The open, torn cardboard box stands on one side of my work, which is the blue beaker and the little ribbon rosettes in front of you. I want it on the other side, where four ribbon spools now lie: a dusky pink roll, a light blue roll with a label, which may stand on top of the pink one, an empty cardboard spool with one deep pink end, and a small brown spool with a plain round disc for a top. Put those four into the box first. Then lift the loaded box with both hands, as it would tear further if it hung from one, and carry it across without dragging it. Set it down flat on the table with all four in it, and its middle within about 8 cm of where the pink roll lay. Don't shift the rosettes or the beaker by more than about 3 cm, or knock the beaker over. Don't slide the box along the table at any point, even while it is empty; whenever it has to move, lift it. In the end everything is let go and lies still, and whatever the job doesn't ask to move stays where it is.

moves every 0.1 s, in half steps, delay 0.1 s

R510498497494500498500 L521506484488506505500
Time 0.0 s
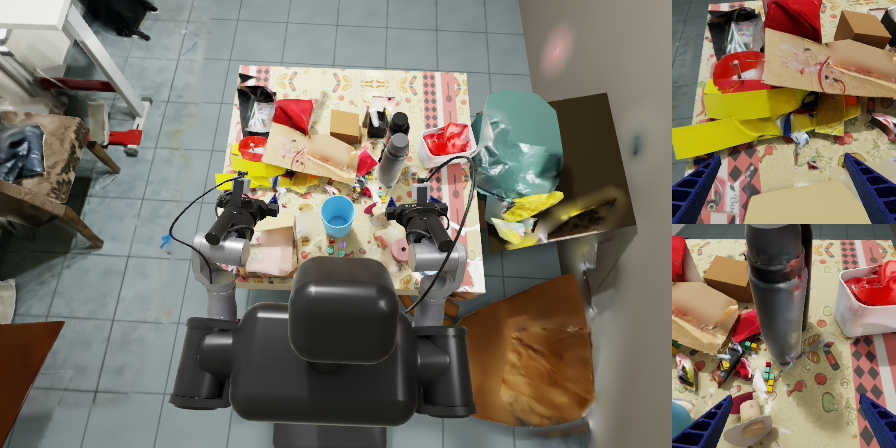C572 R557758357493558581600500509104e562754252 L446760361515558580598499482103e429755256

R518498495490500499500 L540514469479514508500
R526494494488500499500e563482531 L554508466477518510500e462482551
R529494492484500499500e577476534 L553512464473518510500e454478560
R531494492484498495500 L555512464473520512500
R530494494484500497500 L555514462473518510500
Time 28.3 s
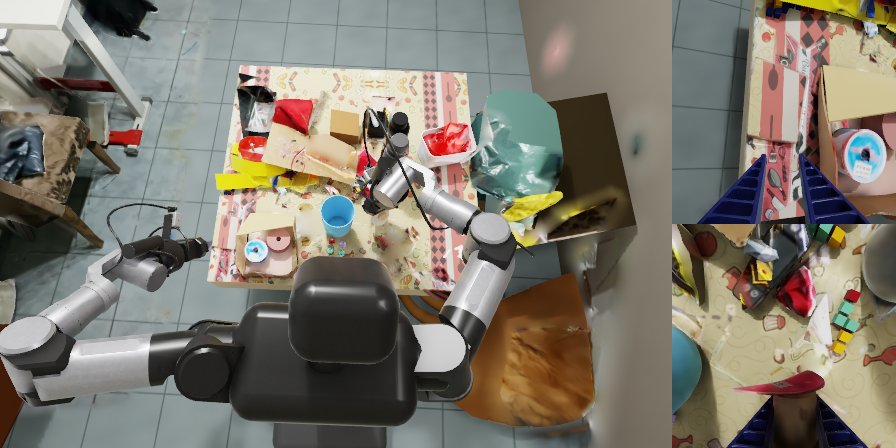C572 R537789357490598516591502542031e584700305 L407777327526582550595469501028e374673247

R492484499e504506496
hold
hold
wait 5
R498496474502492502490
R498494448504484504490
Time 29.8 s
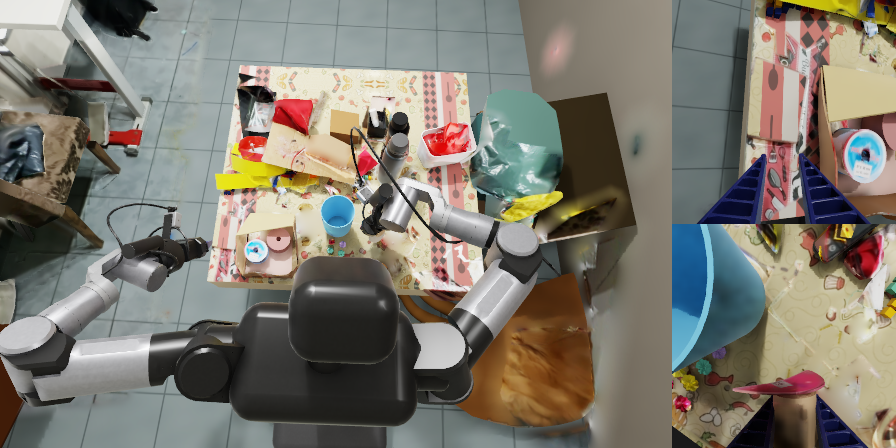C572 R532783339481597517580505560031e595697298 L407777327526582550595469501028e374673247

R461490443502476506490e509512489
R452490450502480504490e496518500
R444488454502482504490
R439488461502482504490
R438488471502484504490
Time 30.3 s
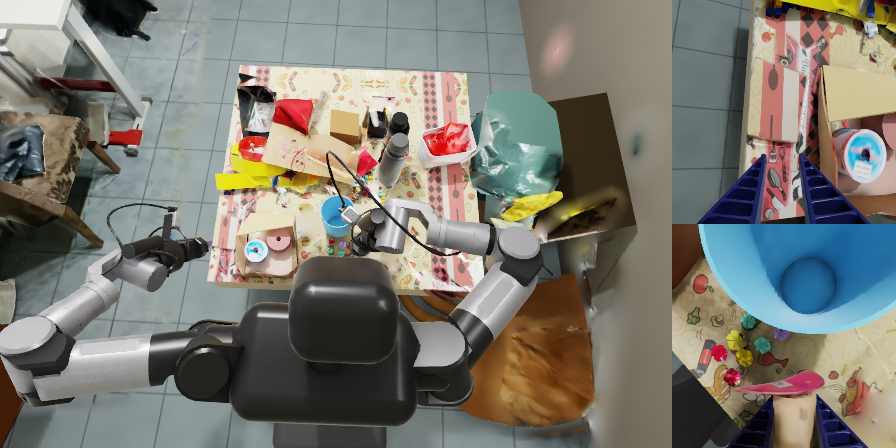C572 R520780326474595515566506574031e595699297 L407777327526582550595469501028e374673247

R436490475500484504490
R436490481502484502490
R435492485502486502490
R433492489502488502490e450522524
R435492493502486502490e447522520
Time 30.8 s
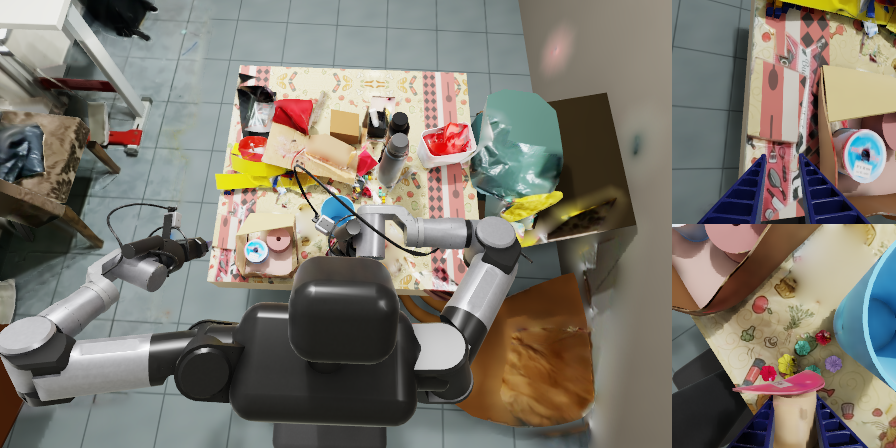C572 R502777320469594513555507583031e584701304 L407777327526582550595469501028e374673247

R431490493500486504490
R433490495502486504490
R433490495502484504490
R435490495502484502490
R433492495502484504490
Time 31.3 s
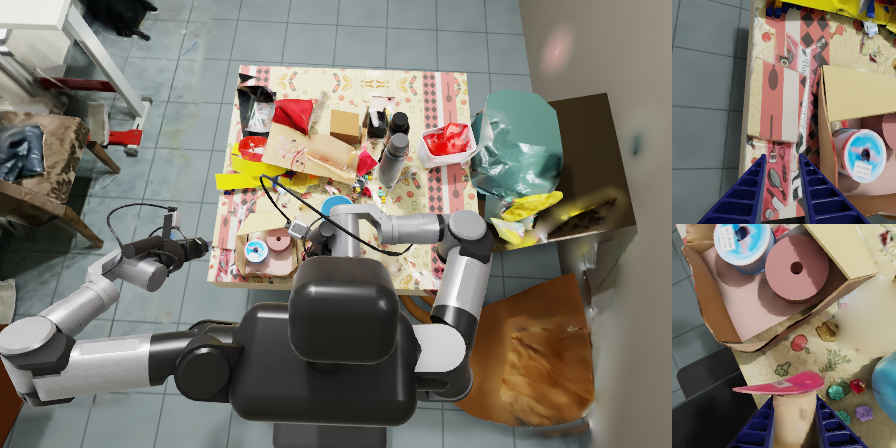C572 R484775318464593509542507590031e570705308 L407777327526582550595469501028e374673247

R433492495502482504490
R434492497502484504490
R434492501502480506490e446512502
R434492501504476506490e448514500
R436496503502476506490
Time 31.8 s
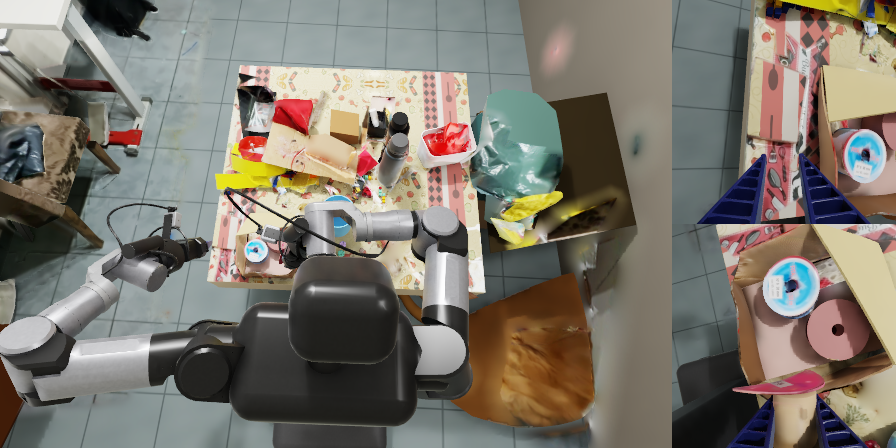C572 R466773317459591505524506597031e557706311 L407777327526582550595469501028e374673247

R436500505505472508490
R461524509502486506490
R480546506
R498560502
R500560498
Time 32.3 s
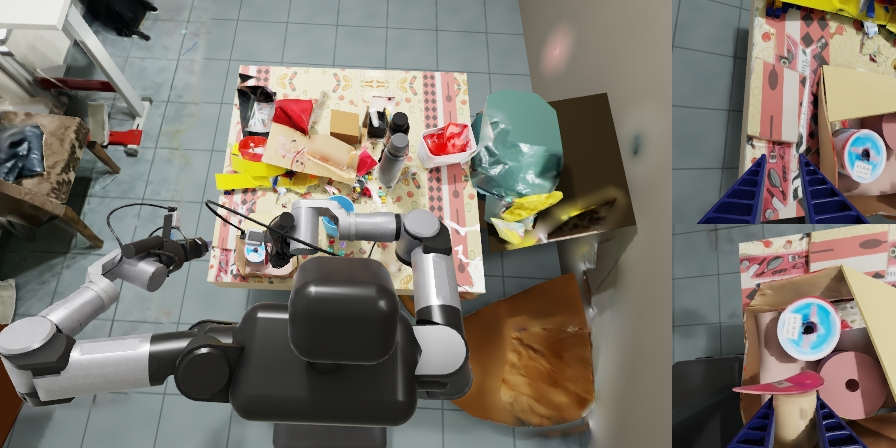C572 R455778318454589500510505599031e548710310 L407777327526582550595469501028e374673247

R504558500
R502556498
R506548498
R511542493
R510524495
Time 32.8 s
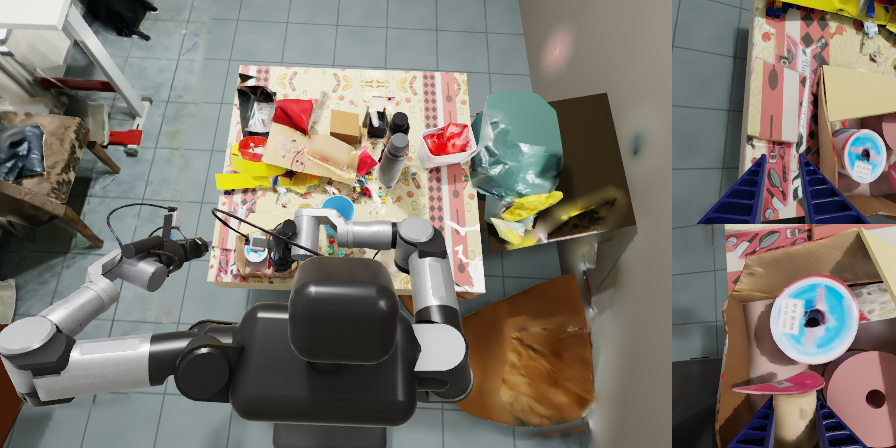C572 R456791317454589500510505599031e548716307 L407777327526582550595469501028e374673247

R506512500
R502502504502500498514
R504502502500500498507
R510480499
R518458501
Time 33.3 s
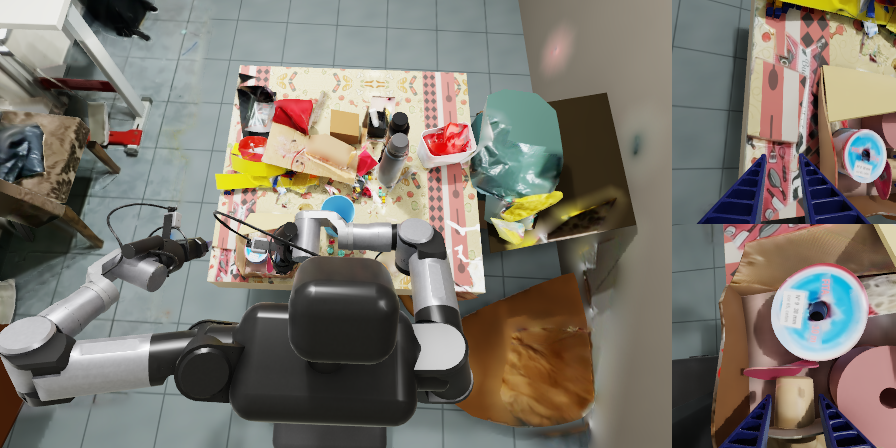C572 R457792316455589500510505599039e548716307 L407777327526582550595469501028e374673247

R512428503
R506414502
R498444502
R498482502
hold
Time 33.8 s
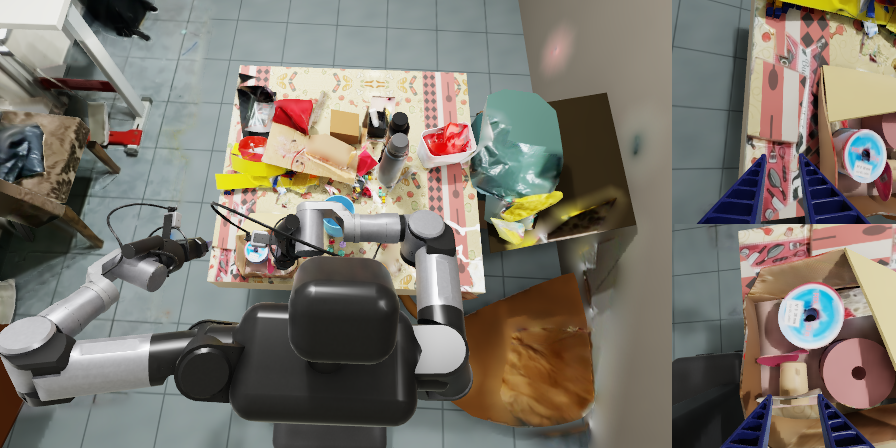C572 R459778317455589500510505599038e552710310 L407777327526582550595469501028e374673247

hold
R528498496502502502540
R552498492502506504540
R563500489502506506536
R565500485503504508517
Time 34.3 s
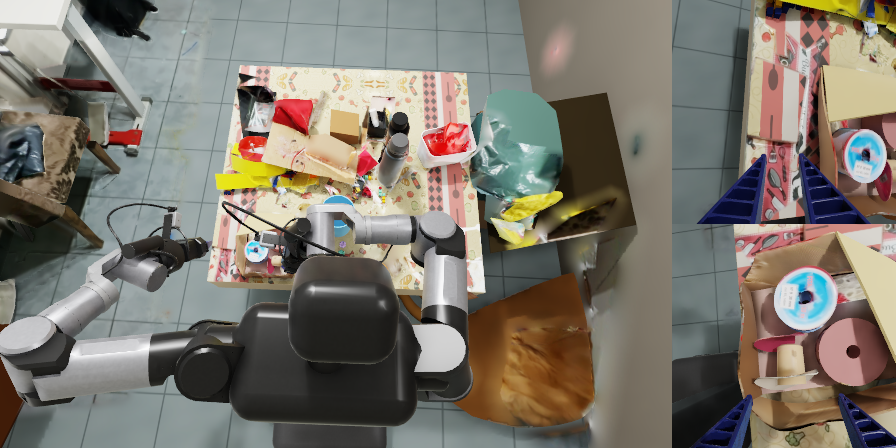C572 R466778317453588503513504599076e560710309 L407777327526582550595469501028e374673247

R567502485502504506506
R567502485502506506500
R565502485503506508500e579516462
R565502485502506506500e579514456
R565502487500506506500
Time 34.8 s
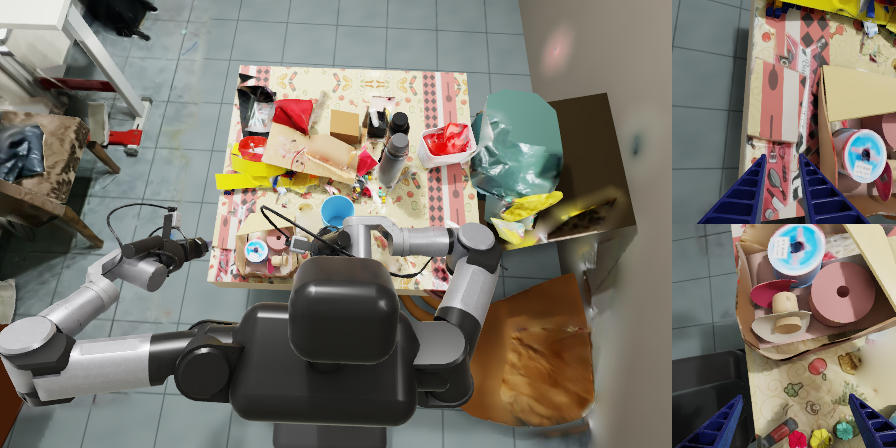C572 R483778314449585508518502598087e581712301 L407777327526582550595469501028e374673247

R563502489503506508500
R565504489503506508500
R565506485502504506500
R565508489502506506500
R565508489502506506500
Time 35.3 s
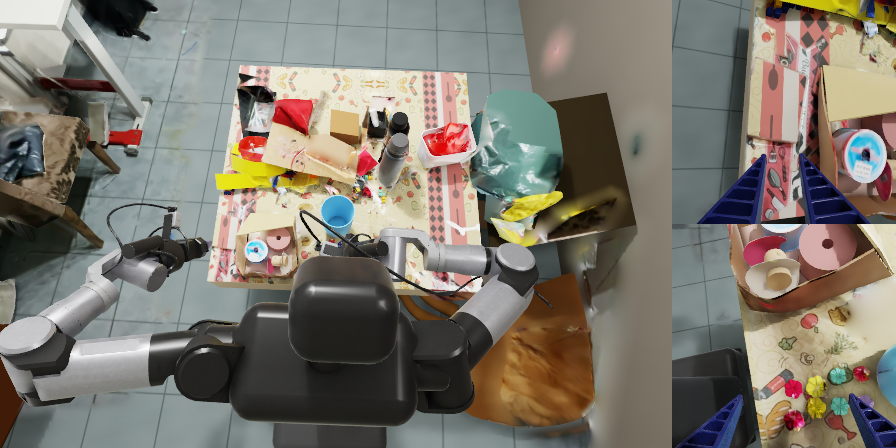C572 R500780311444582513523501597087e600710288 L407777327526582550595469501028e374673247

R567508489502508506500
R565508489503508508500e553474428
R565510489503506508500e547470428
R565512489500508506500
R567514489500508504500
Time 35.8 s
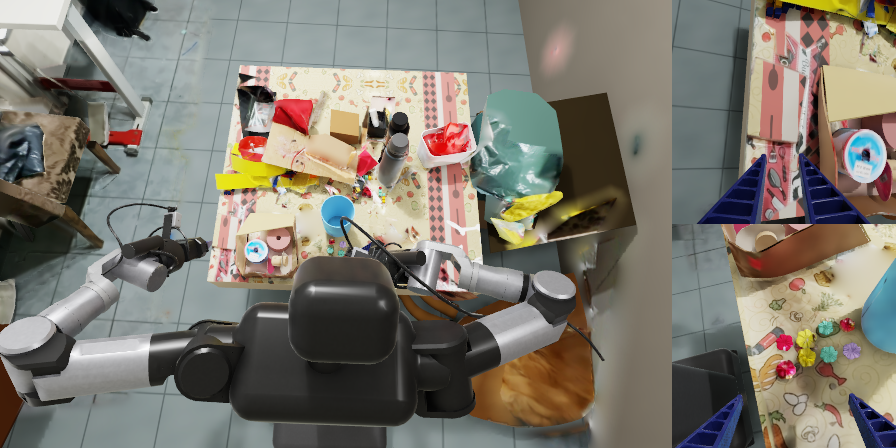C572 R518782309440578518529500596087e613702271 L407777327526582550595469501028e374673247

R567514489502506506500
R569518489502506504500
R563520489500506502500
R542514493498506502500
R536514495500506502500
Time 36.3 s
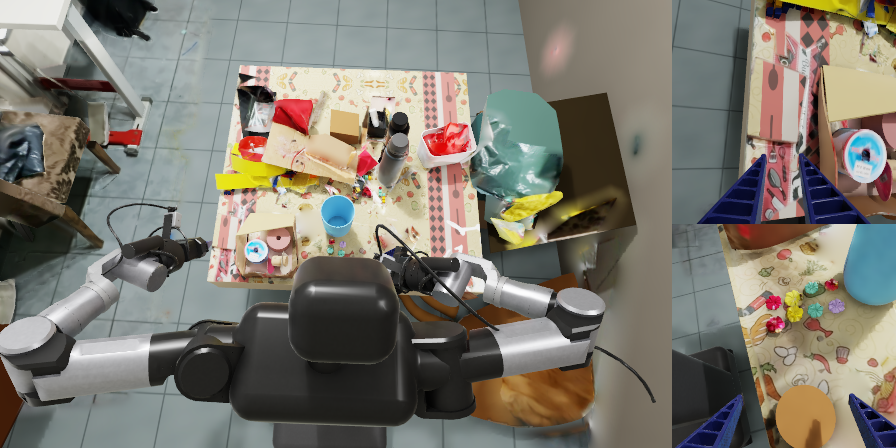C572 R533785306437574523533499594087e619690261 L407777327526582550595469501028e374673247

R534512495
R536514493500504502500
R528510498
R524510498500504500500
R514506501
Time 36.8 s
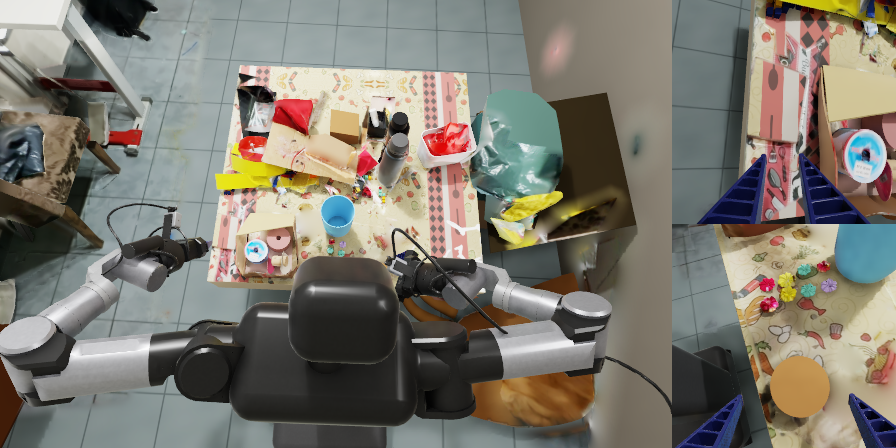C572 R540787305436573525536499593087e620686258 L407777327526582550595469501028e374673247

R508508499
R508512501
R506514500500502502500
R506514500
R506514500
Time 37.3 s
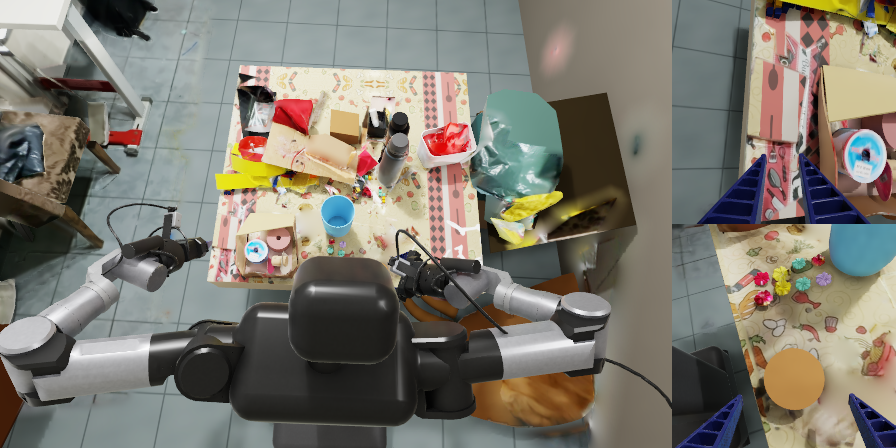C572 R542789306436572526537499593087e620687258 L407777327526582550595469501028e374673247

R506510502
R504506500
hold
hold
hold
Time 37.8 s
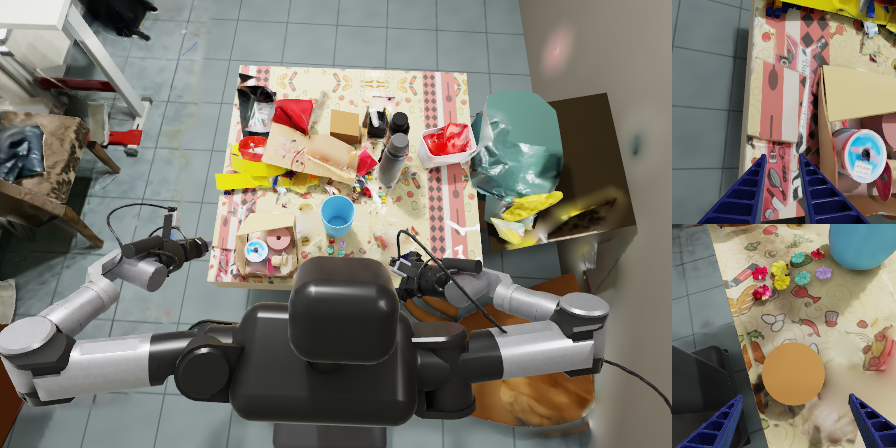C572 R542791306436572526537499593087e619689258 L407777327526582550595469501028e374673247

R487514507
R475526512498500502500
R471528510
R477528512
R479524510
R483520509
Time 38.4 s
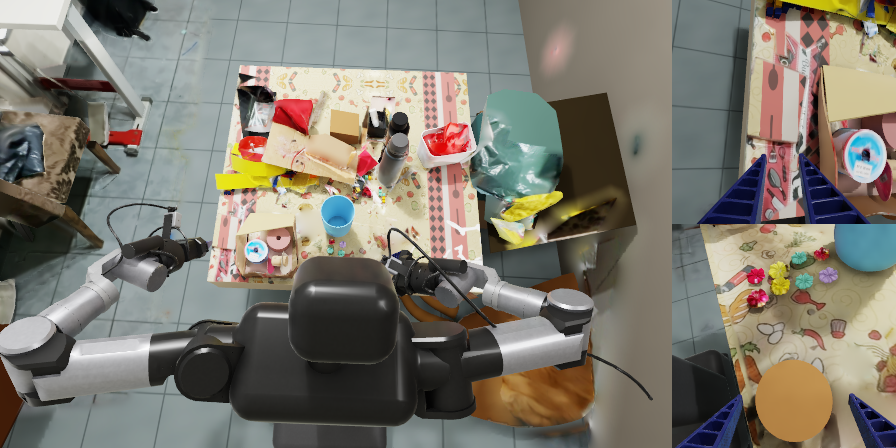C572 R536797308435572526537500593087e618697261 L407777327526582550595469501028e374673247

R492512505500502500460
R498502502500502500460
R500500500500500500473
R500500500500498500489
R500500500500500500489
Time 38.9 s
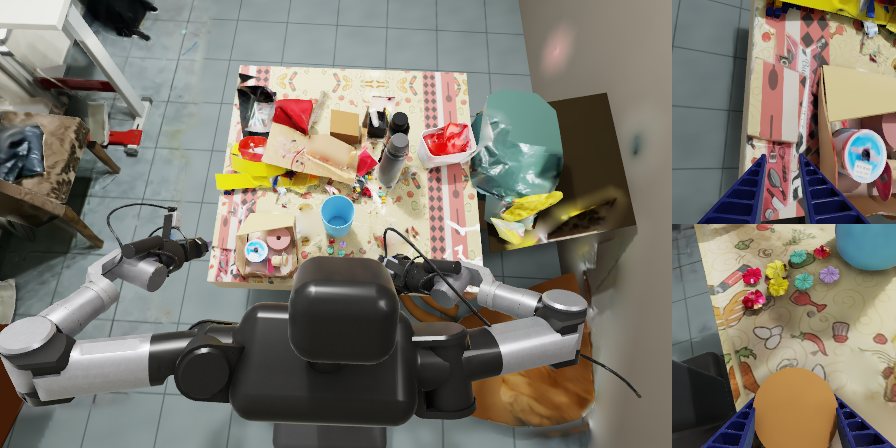C572 R535799309435572526538500593059e617700261 L407777327526582550595469501028e374673247

R502500502500500500489
R496476500
R496452502
R478430502
R466422501
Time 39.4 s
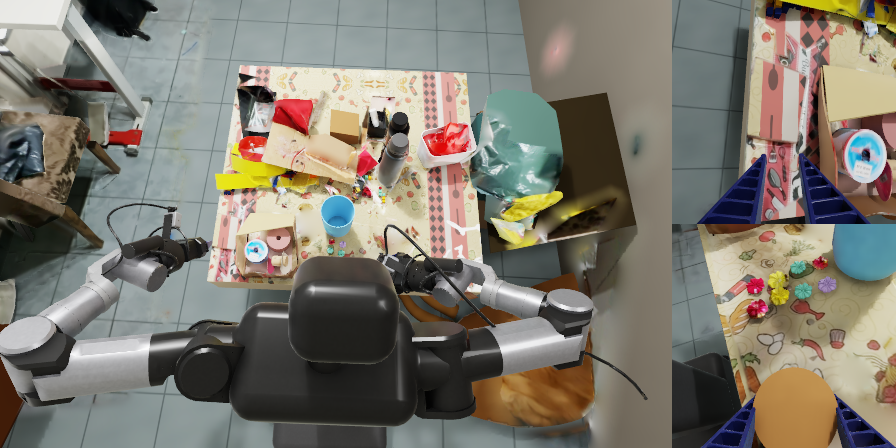C572 R534793309436572526538501592059e618697261 L407777327526582550595469501028e374673247

R474450500
R492484499
hold
hold
hold
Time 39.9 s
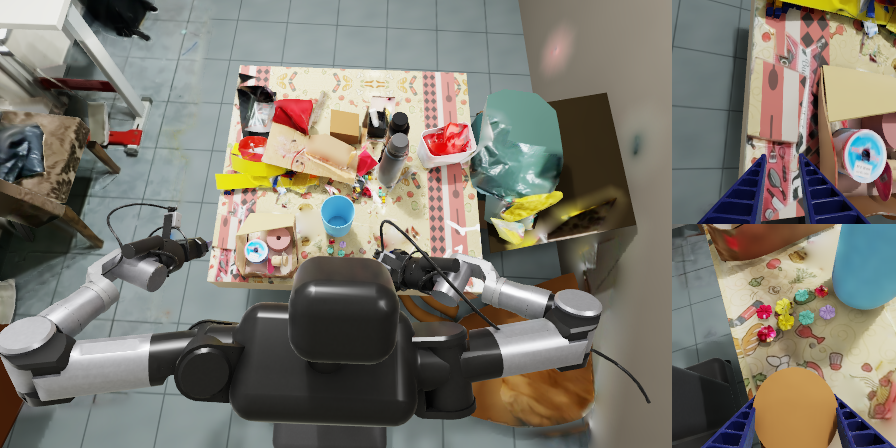C572 R531785309435572526538500593059e619694261 L407777327526582550595469501028e374673247

hold
R474492504
R448486508
R431480511
R433482511502496502490
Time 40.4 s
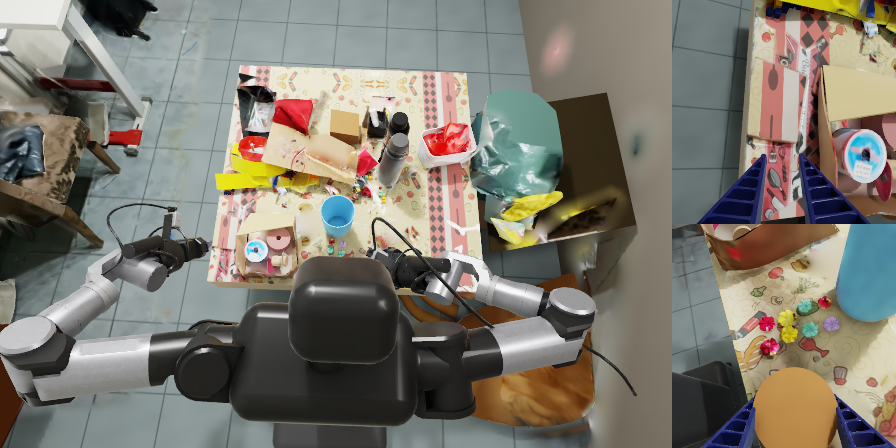C572 R524784310436572526538501593059e617698263 L407777327526582550595469501028e374673247

R431480511
R431480513
R431482511500496500490
R431482513
R431484515
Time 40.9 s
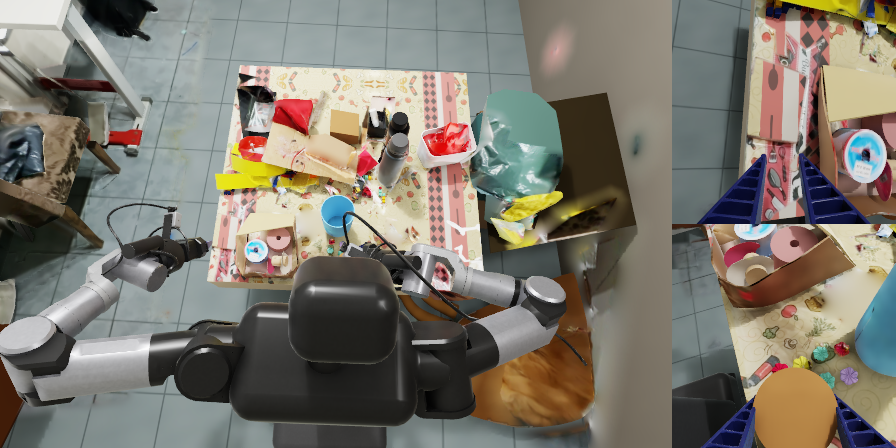C572 R507780313435572524535501593059e610712272 L407777327526582550595469501028e374673247

R433486515e451554536
R433488513502498500490e446550534
R433488515
R433490515500498502490
R435494511
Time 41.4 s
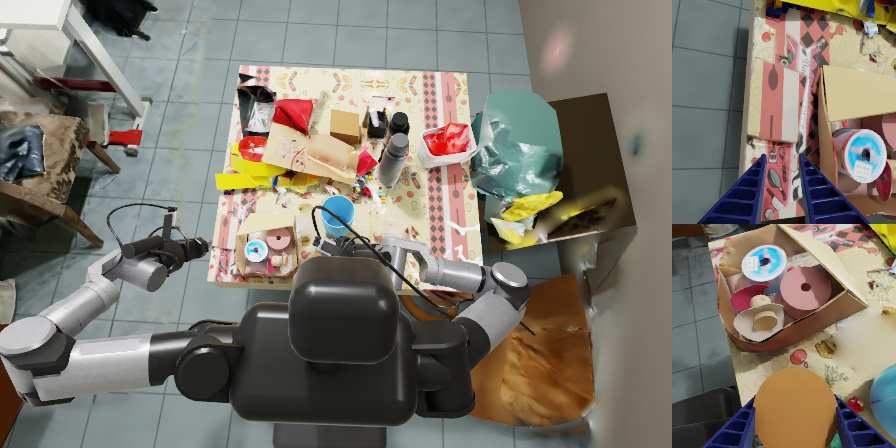C572 R490777316434572524534500594059e596723282 L407777327526582550595469501028e374673247

R435496513500498500490
R435494511
R433496513500498498490
R433496511
R435498513500498500490e431518521
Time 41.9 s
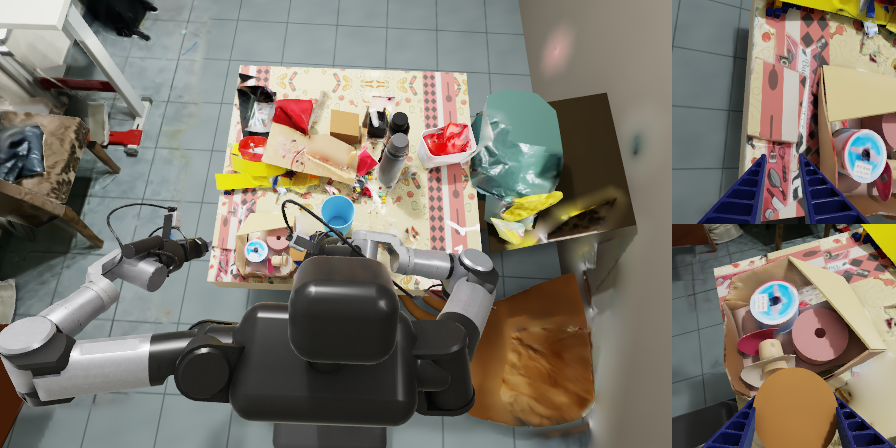C572 R472775319434572522533500595059e580728291 L407777327526582550595469501028e374673247

R435498511e433516517
R435498515500498500490
R433498513
R433504511
R433504511
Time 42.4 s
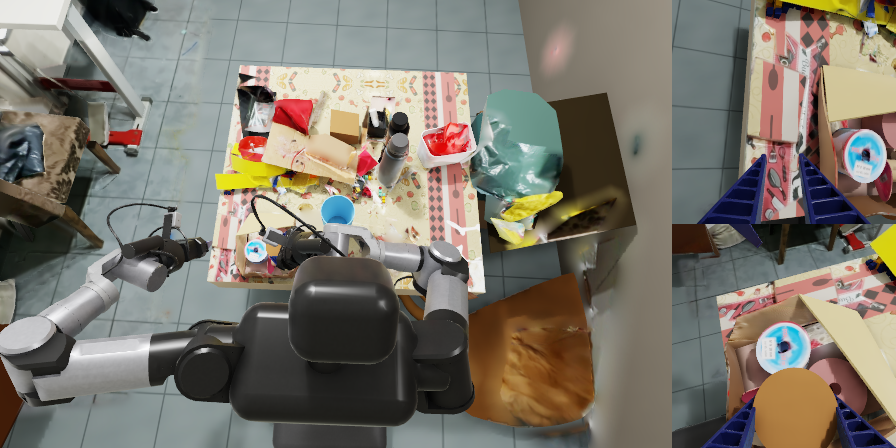C572 R455774322433571521531500595059e563730296 L407777327526582550595469501028e374673247

R437510513500498498490
R437512513
R458530507
R476546504
R492552501
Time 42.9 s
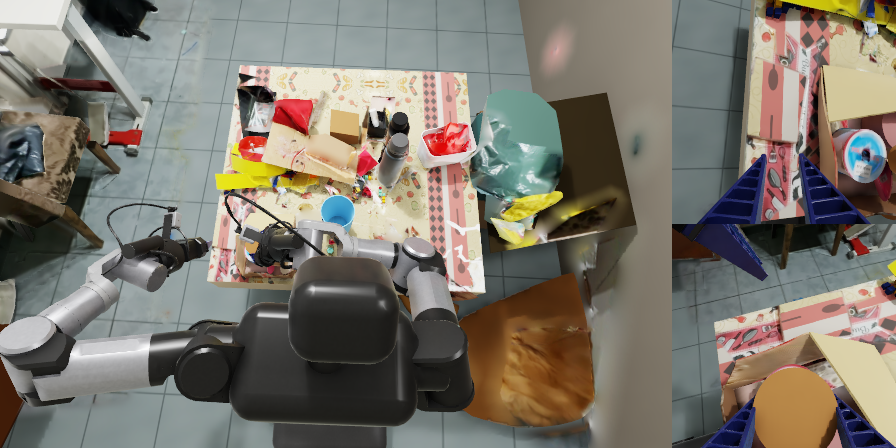C572 R441778324433572521530500595059e549730298 L407777327526582550595469501028e374673247

R498544498e500498502
R500526498e503488510
R502512502
R500502500500498500514
R502500500500498500511
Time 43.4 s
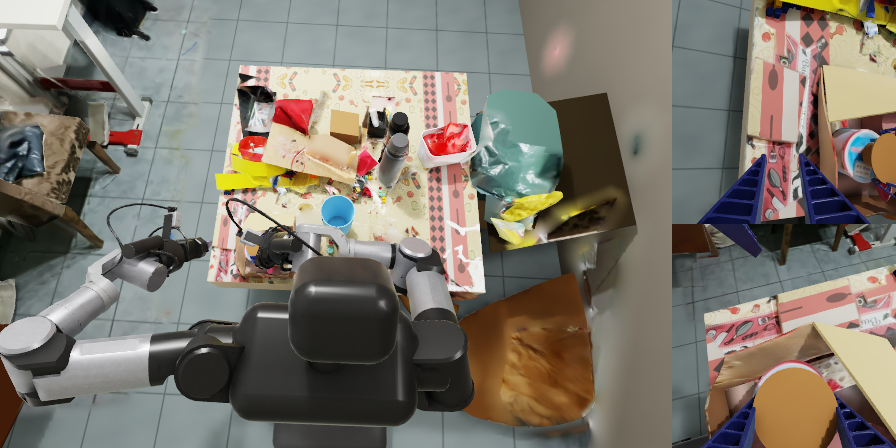C572 R440785324433572520529500596060e549730298 L407777327526582550595469501028e374673247

R520482498500502500507
R534464493e533478517
R536458497494512498500e527476518
R536464501488520495500
R528474502484528495460 L510500499
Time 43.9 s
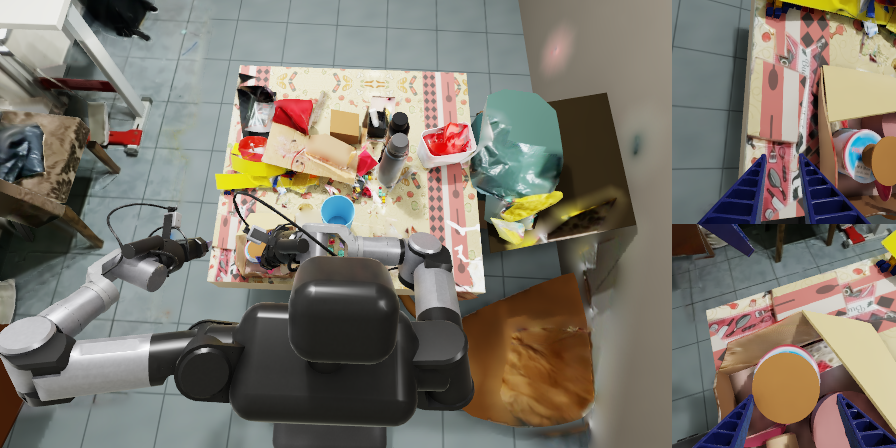C572 R447779324436574522536503593068e553727301 L407777327526582550595469501028e374674246

R523488506482532495460 L522500498502498500500
R518494501480530496473 L534500495504498500500
R520498502480530496492 L538500495506498500500
R522498502482532495500 L538500495
R522500502479532494500e491486509 L538498495504500498500
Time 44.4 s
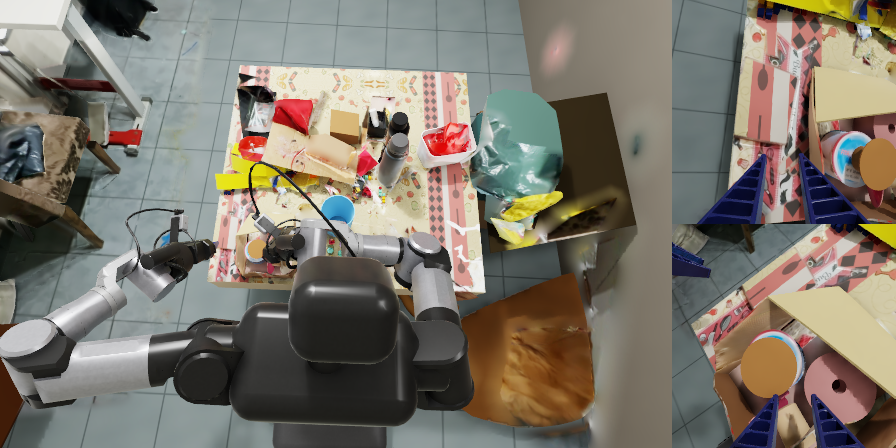C572 R454777325447581526562516577028e552726301 L413777327524581553595469503028e373676245

R522498502479530494500e491482513 L536498497506500500500
R525500506481530493500 L536500495504498500500
R522500504481532493500 L540500495504498498500
R522498504482532495500 L538500495506498500500e502556474
R522498504482532495500 L532506496506498500500e504558474
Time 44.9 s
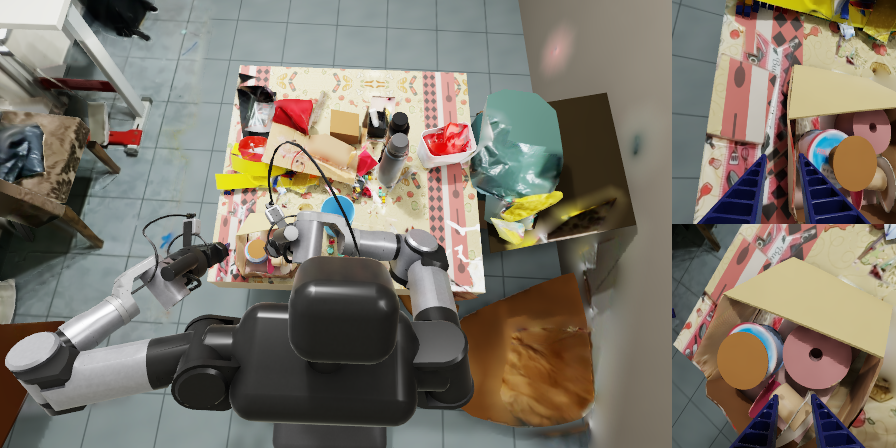C572 R460777325460588524583524551028e549724302 L421777326523579557595470504028e373686241

R522500502479532494500e495480512 L528510498506498498500
R522500500479532494500e495474516 L516518499
R527500508481532493500 L508522499
R527502506479532494500 L496524500502498500500
R522500504479532494500 L492522501e505524488
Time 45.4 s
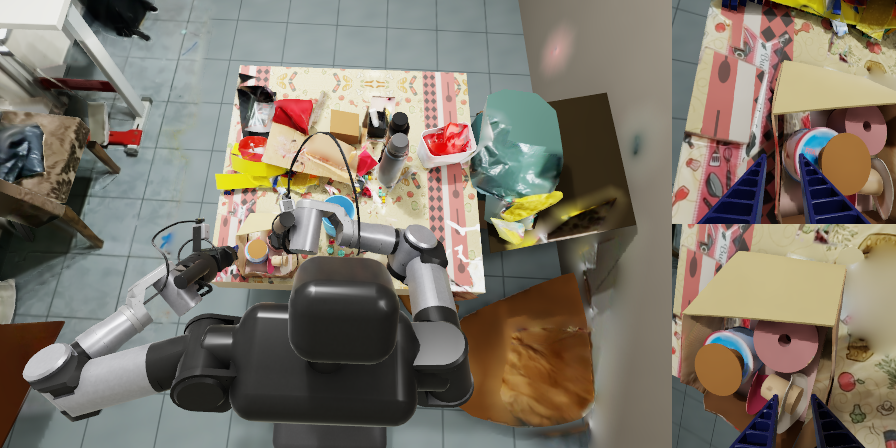C572 R467778326471594518595525519028e548721304 L425781325523576560595469504028e374696236

R520504502488520497500e509478513 L496512500
R516506503496508500500e521476514 L498504502
R518508505
R512506499
R512506499498502498500
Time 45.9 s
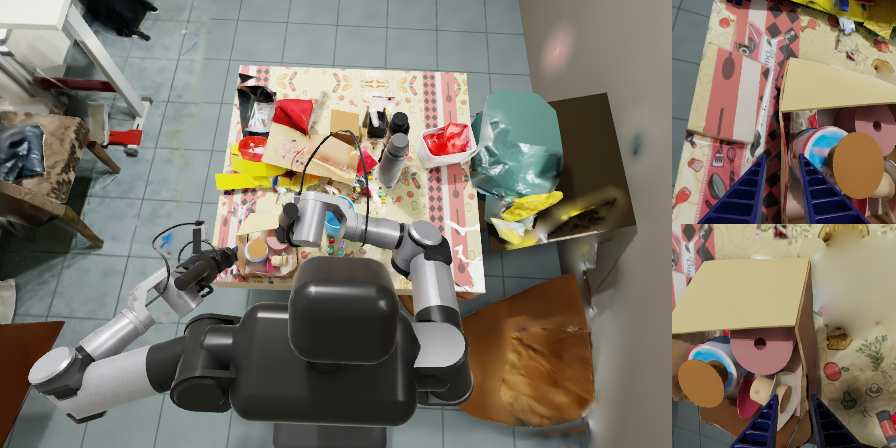C572 R471779327475596514597525505028e550718306 L425783325523576561595468504028e375699235

R512506499
R512506499e512488505
R512508499498502500500e515488507
R506504500
hold
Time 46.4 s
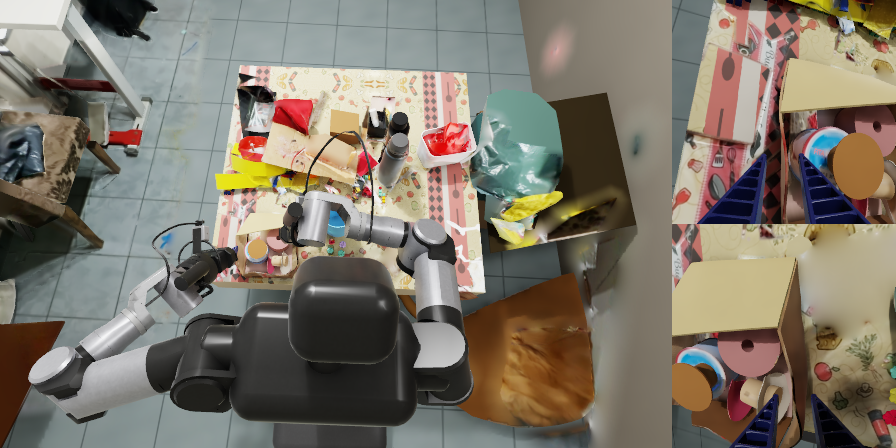C572 R474780327476596514597524503028e552717306 L425783325523576561595468504028e375699235

hold
hold
R498514496 L503512512500504502500
R496526494498502500500 L508524523502508502500
R494534496 L510528525
R492534501 L508530523
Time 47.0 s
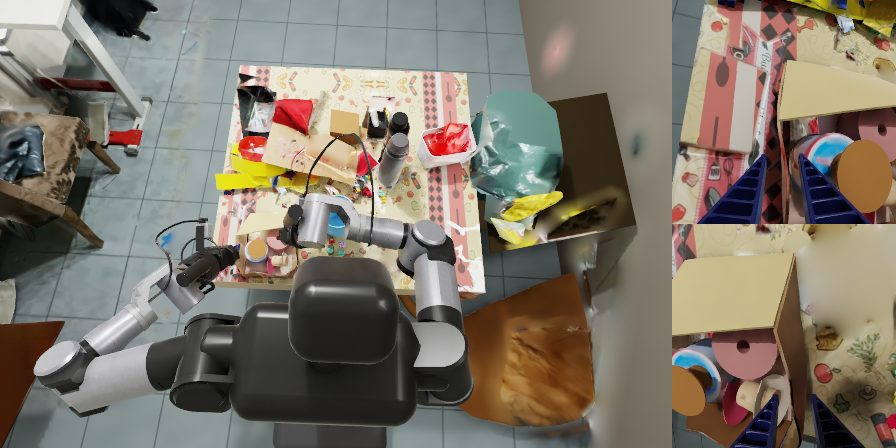C572 R473783327476596513597524502028e552718306 L426787328524576561595469501028e375702238

R494532502 L508528523
R494528502 L506526522
R496516500500500500472 L503516512500498500472
R498506500500500500472 L500506502498498500472
R500502500500500500485e500492504 L500502498498500500486
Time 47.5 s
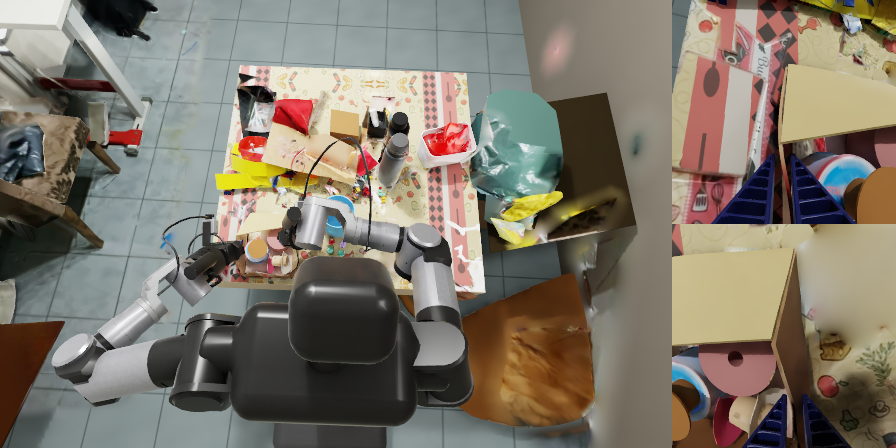C572 R472789327475596513597525502014e551721305 L428792333524575561595469501011e376710242

R502502500500500498488 L496502498498500502494
R502502500500500498488 L496502498500500502494
R502502500500500500488 L496502498500500500494
R502490500 L498488498
R502476500 L498474498
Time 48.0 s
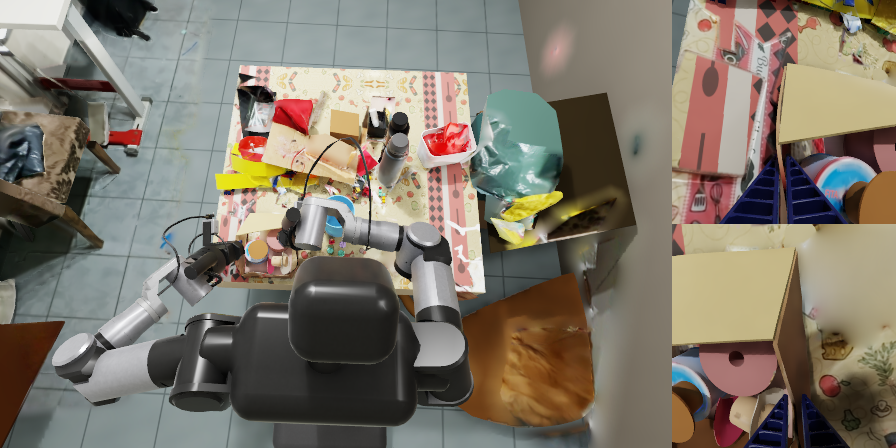C572 R471789327475596513597525502013e551719305 L428792333524576561595469501007e376709242

R504448506 L498448502
R504428506 L498428502
R503452508 L498452502
R504486506 L500486500e500498496
R504500504 Le502508496
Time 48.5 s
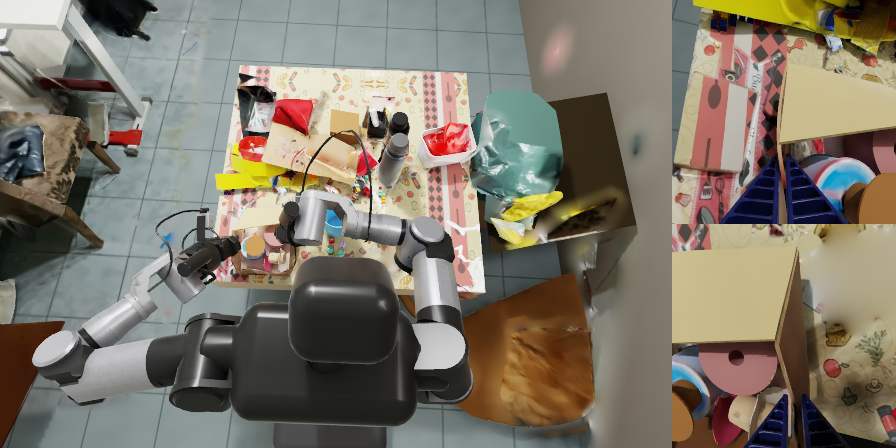C572 R471778326475596513597525502013e551715308 L427781333524575561595469500007e374700243

R504500504
R504498504
R504498504
R504500504
R502500504
R502500504
R503468516 L499470510
R504438528 L500440522
R515412541 L511412535
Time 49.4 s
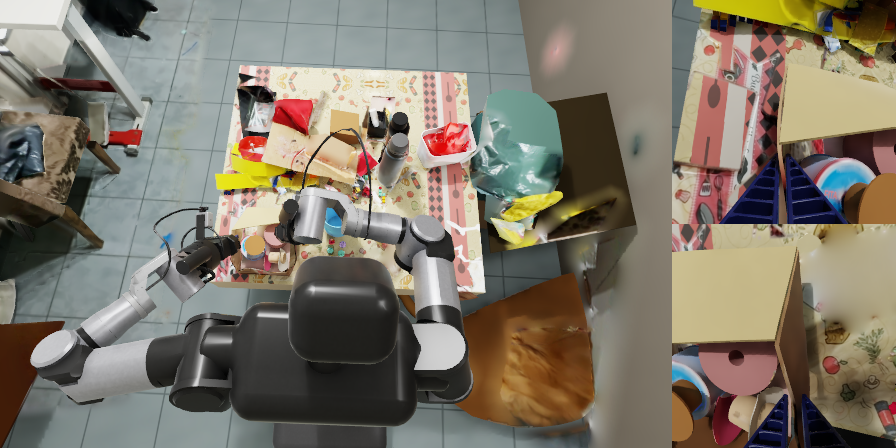C572 R471775327475596512597525502013e551713308 L428777334525576560595468501007e373698244

R525404540 L521406534
R535416537 L531418532
R541434531 L538436525e501486542
R552450522e545454509 L547452516e504504546
R560458517e555456506 L555458514
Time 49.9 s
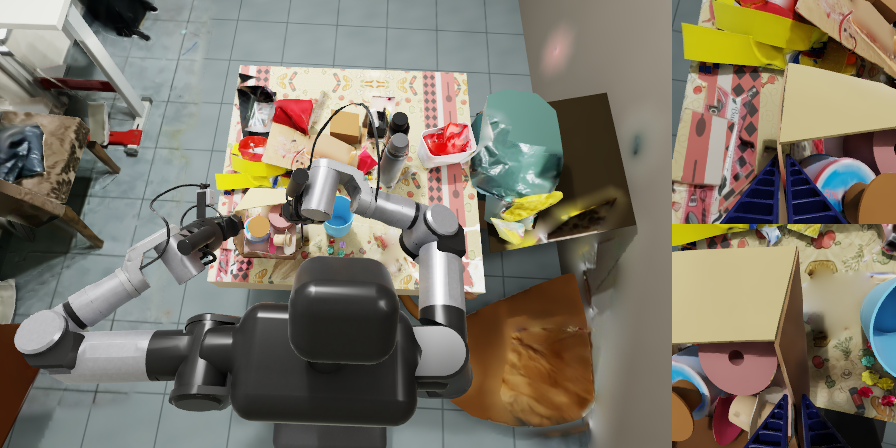C572 R479755335475596512597525502013e555703312 L435757341524576561595469501007e373688255

R565470513 L563470509
R569478511 L567478505
R573486504 L570486501
R574490502e567480485 L570492501
R574496500e569478481 L572496498
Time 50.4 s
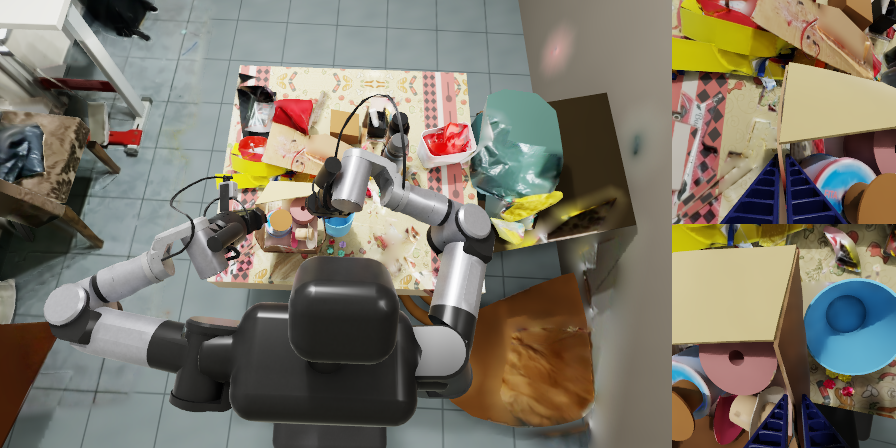C572 R495749337475596513597525502013e570697310 L452751343524576561595469501007e377698270

R572498500 L570498497
R572500498 L570500495
R572500500 L570498497e565550567
R572500500 L570498497e569540565
R574498500 L570500497
